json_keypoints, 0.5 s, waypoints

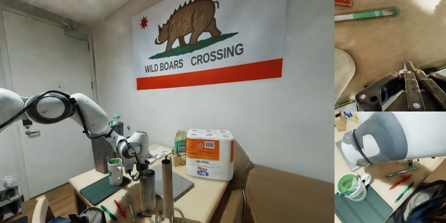R 685 1 25, -1 0 -100, 50 86 0, 0. Camera 224 -624 575, 74 66 -11, 67 -75 -2
{"arm": {"points": [686.3, 0.9, 145.3, 680.2, -7.4, 25.3, 690.3, 9.9, 25.3]}}

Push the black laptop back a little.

{"arm": {"points": [699.0, -0.5, 143.9, 692.9, -9.3, 23.9, 703.2, 8.3, 23.8]}}
